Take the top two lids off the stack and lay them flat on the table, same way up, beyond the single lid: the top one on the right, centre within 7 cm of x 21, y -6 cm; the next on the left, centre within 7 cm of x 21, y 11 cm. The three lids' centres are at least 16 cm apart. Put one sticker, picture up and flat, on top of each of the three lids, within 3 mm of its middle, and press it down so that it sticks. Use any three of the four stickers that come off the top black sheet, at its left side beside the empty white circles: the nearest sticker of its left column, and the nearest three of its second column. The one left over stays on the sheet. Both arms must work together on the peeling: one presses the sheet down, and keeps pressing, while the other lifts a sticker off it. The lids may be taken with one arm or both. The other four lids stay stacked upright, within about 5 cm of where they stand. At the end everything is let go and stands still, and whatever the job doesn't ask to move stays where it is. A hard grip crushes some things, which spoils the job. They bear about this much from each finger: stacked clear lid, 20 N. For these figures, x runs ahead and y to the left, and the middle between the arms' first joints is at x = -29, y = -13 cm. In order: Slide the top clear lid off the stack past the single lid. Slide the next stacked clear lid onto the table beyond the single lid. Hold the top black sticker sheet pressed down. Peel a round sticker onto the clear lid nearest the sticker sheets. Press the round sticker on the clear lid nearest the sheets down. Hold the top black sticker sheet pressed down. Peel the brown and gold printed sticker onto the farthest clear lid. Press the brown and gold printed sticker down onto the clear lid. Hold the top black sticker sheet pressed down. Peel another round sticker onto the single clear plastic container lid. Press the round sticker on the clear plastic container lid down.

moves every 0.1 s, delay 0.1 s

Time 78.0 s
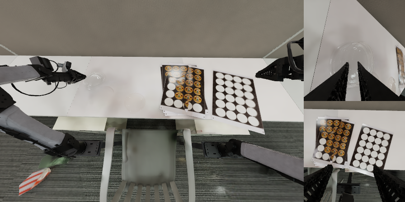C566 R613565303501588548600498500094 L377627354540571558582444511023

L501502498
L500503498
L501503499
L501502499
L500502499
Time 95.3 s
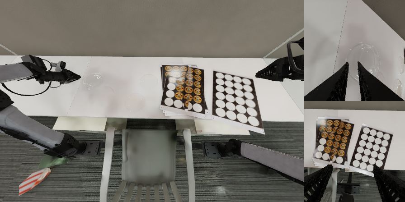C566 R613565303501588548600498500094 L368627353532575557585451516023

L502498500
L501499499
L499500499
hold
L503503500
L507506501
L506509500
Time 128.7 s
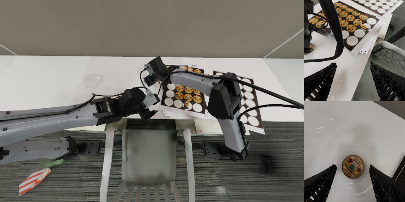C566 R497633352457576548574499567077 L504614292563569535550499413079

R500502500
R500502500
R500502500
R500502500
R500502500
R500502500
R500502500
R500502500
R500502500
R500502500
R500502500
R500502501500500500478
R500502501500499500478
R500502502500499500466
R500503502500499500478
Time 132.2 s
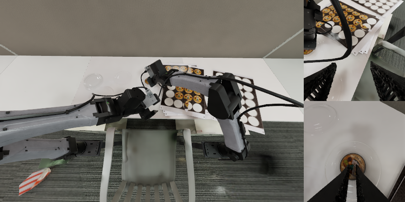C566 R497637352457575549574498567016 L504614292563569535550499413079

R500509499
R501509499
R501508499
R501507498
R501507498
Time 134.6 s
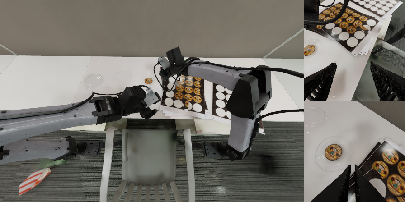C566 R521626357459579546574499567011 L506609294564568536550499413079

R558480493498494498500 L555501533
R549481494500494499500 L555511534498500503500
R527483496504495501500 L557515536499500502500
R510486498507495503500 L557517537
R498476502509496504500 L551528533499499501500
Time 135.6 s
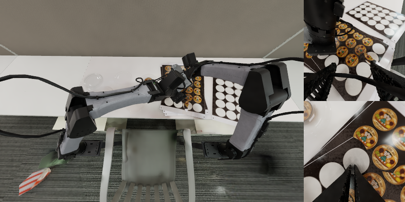C566 R545639352465588533570502571009 L545615316566564538550499413079

R494462510510499505500 L513545511
R494464509509500504500 L510536509
R496472507507500503500 L508519508501500497500
R499485504504500502500 L508509508502500496500
L507508508502500497500
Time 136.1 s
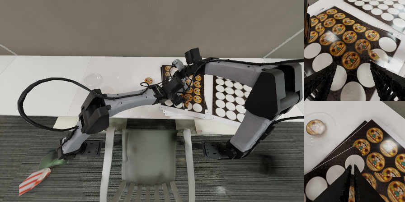C566 R543629355460582540570499572009 L548628317564567537550499413079

R501505498 L505511506
R501505498 L504512506
R500504498 L504512506
R500503499 L503512505
R500503499 L502510504
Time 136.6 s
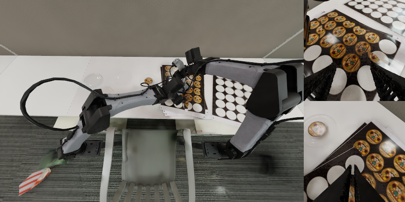C566 R543628355460582541570499572009 L549629318565566537550499413079

R501503500 L502503503
R501503500 L503495502
R500503499 L503491501
R500503499 L502494500
R500503499 L500497499
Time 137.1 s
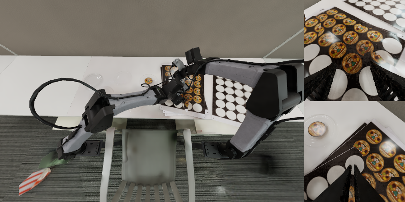C566 R543628355460582541570499572009 L550631319565566538550500414079

R501503500 L500498499
R501503500 L500498499
R501503500 L500498499
R500502500 L500498499
R500503500 L500498499
R500502500
R500502500
R500502500
R500502500
R501502500
R500502500
R500502500
R500510500 L500505501
R501519500 L501511504
R500524500 L502515505
R500527499 L502521507
R500521501 L500527505
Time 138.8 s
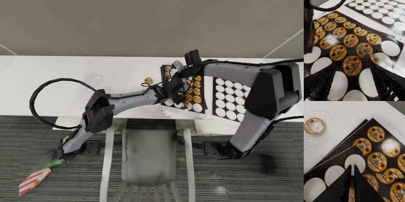C566 R543632355460582540570499572009 L551629320567564538550500413079

R499515503 L498530503
R499511503 L498527501
R500511502 L498524501
R502513499 L497525501
R502514498 L496529500
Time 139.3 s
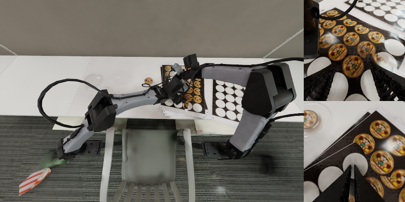C566 R544638354460582540570499572009 L551632321566564538550500413079

R502511499 L494531499
R501508500 L494529499
R502508499 L495527499
R502508499 L495526499
R502508499 L495526499
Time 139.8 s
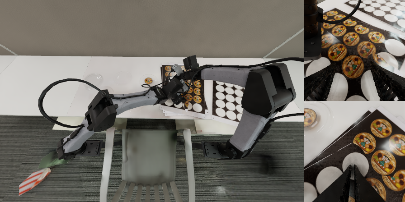C566 R544639354459582541570499572009 L551633321567564538550500413079

R502508499 L495527499
R502508498 L495524499498500502500
R502507498 L496517499
R503508498 L497508500
R503508498 L497508499
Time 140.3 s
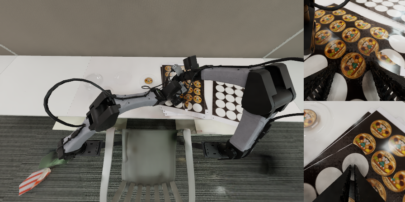C566 R543639355459581542569498572009 L551638321567564538550499413079

R503507498 L497508499
R503507498 L497508499
R502507498 L497508499
R503507498 L497507499
R503507498 L497507499
R503507498 L497507499
R503507498 L497507499
R502507498 L497507499
R502507498 L497507499
R503507498 L497507499
R503507498 L497507499499499502495
R503507498 L497507498499499502495
R502507498 L497506498499500502494
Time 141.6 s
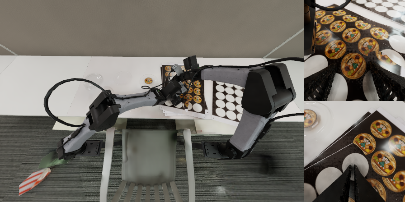C566 R543639355459581542569499572009 L551638322567563538550499413077

R502507498 L498506497499500502494
R503507498 L498506496499500502494
R502507498 L499507495499500502494
R502507498 L499506495499500502494
R503507498 L499506495499500502494
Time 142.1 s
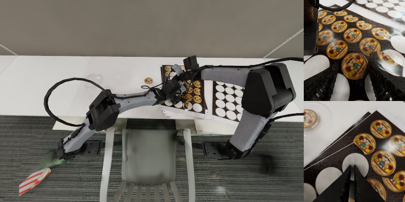C566 R543639355459581542569499572009 L550638322567563538550499413067

R503507497 L498506496499500503494
R503507497 L498506496499499503494
R503507497 L498506497499499503494
R503507497498501498500 L497506498499499503494
R503507497497501498500 L497506498499499503495
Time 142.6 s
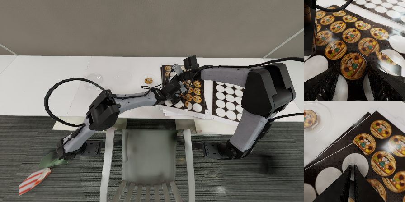C566 R543639355458581542569498572009 L551638322568563538549499413061

R503507497498501498500 L497506498499499502495
R503507497498501498500 L497505499499499502507
R503507497498500498500 L497505500
R503507497498500498500 L497505500
R503507497498500498500 L497505500
R503507497498501498500 L497505499
R503507497498500498500 L497505499
R503507497498500498500 L497505499
R503507497497501498500 L497505500
R503507497498501498500 L505484504502499496500
R503507497498501498500 L513462509505499490500
R503507497497501498500 L505446504507499488500
R503507497498501498500 L496432499508499486500
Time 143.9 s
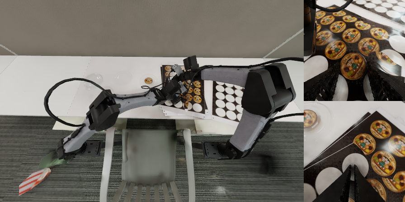C566 R543639355458581542569498572009 L551638322568563538549499413061

R503507497498501498500 L496433499507499486500
R503507497497501498500 L500432501507499487500
R505506497497501497500 L509433505507499487500
R505507497497501497500 L510433506507500487500
R505507496497501497500 L510433506507500487500
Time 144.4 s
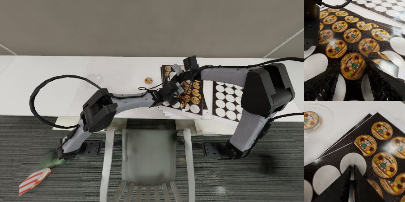C566 R542639355457580542569499573009 L547638320568562539550499414061

R505507497497501497500 L510434506507500487500
R505507496497501497500 L510434505507500487500
R506507496497501497500 L510435506507500487500
R506507496497502496500 L512437506507500487500
R507507496497502496500 L513440505507500488500
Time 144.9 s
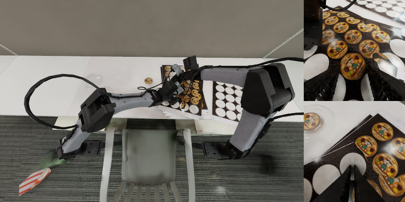C566 R542639355456580541568500573009 L546636320568562539551499414061

R507507496497502496500 L511459504505500491500
R507507496497502496500 L508485502503501495500
R507507496497502496500 L505505500
R506506497498502496500 L502512499
R506506497498502496500 L501513499
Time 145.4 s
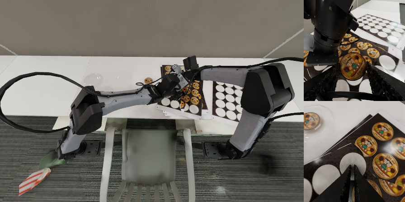C566 R542639355456580541568500573009 L549618322575550544551499414061

R507506498498502497500 L501513499
R507506498498502497500 L501513499
R506506497498502496500 L501513499
R506506497498502496500 L501512499
R506506497498502497500 L501511499
R507506498498502497500 L500507499
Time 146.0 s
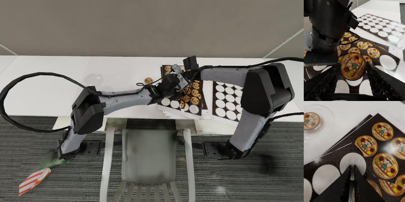C566 R542639355456580541568500573009 L549620322574551543551499414061

R506506497498502496500 L500503499
R507506497498502496500
R507506497498502496500
R506506497498502497500 L490484504
R506506498498502497500 L481470508
R506506498498502497500 L460470516499495501500
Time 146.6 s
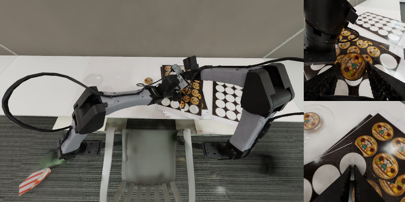C566 R542639355456580541568500573009 L550621322575552542550498413061

R507506497498502496500 L440469522499491502500
R502488508504502499500 L422472530499485502500
R498470520510502501500 L417476535499482501500
R496456523513502502500 L417482535499480500500
R495441527515502503500 L418487533499479500500
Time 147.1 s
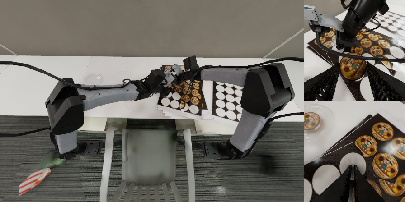C566 R542639355456580541568500573009 L531619328568557546557498418061

R499427514513503504513 L418489533500478500500
R502414500511505506513 L417489534501478500500
R508418486509507506522 L417488535501477500500
R511425478508508507516 L416488534501477500500
R512443473506509507524 L416489533501477500500
